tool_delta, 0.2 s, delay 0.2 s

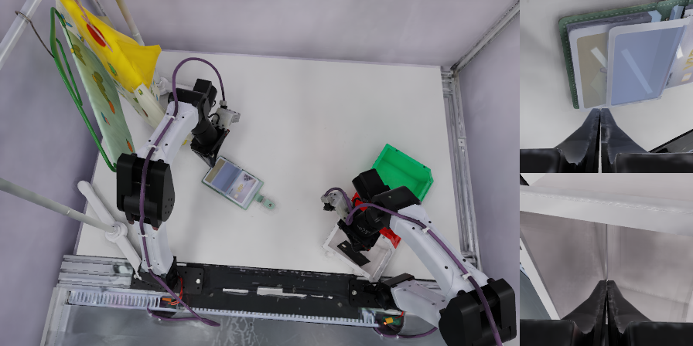R 257 897 58, -30 93 -24, 60 37 71, 0. L -138 907 303, 25 95 -17, 81 -30 -50, 0. Camera 966, 0 96 28, 100 0 0

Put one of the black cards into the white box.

R504504504499502499513 L500500500
